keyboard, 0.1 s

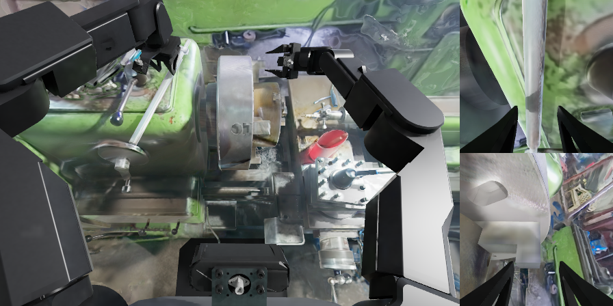R 127 558 575, -82 40 41, 0 -71 70, 49. L -184 496 484, 0 100 -4, -95 1 30, 42. Camera 547, 0 91 41, 100 0 0

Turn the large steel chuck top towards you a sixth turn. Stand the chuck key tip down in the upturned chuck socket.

R> a1 w1 L> d1 f2 s1 x1
